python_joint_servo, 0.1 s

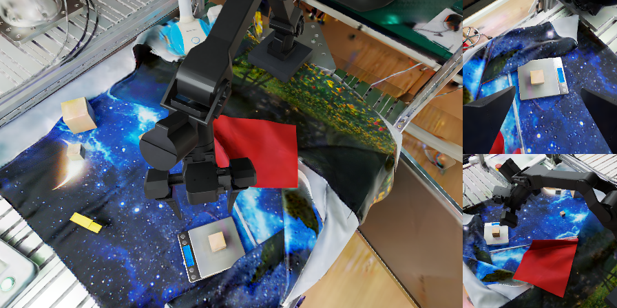R joints 12 132 111 -41 -18 -31, 535 163 127, 38 39 -84, 73 -68 2, 86. Camera 654 298 653, -40 -28 -87, -61 79 3
arm.servo_j([0.202, 2.306, 1.938, -0.710, -0.310, -0.545])
arm.gripper.move(0.086)

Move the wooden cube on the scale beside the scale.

arm.servo_j([0.230, 2.452, 2.038, -0.709, -0.343, -0.622])
